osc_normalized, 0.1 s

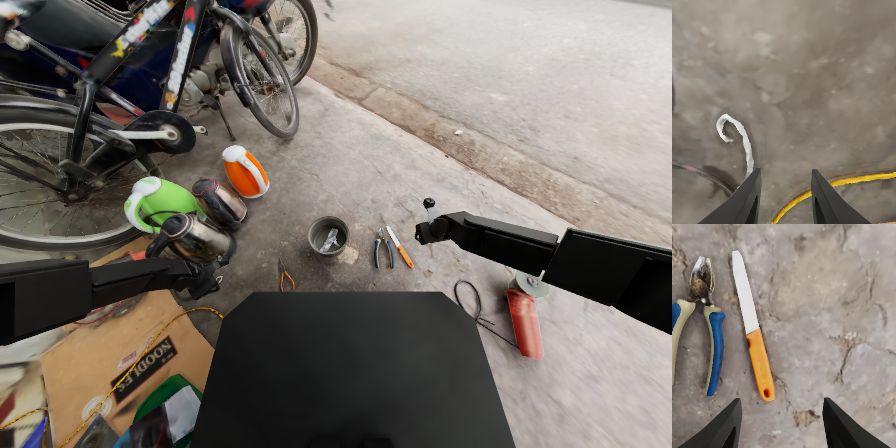R 507 -280 150, 25 4 -97, 19 -98 1, 50. L 352 462 68, 1 -4 -100, -73 -69 2, 30. Base. Camera 217 24 752, 49 1 -87, 0 -100 -1

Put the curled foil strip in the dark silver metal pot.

[0.000, 0.000, 0.000, 0.000, 0.000, 0.000, 0.00, -0.010, 0.082, -0.027, 0.023, 0.004, 0.017, 0.33, 0.000, 0.000, 0.000]
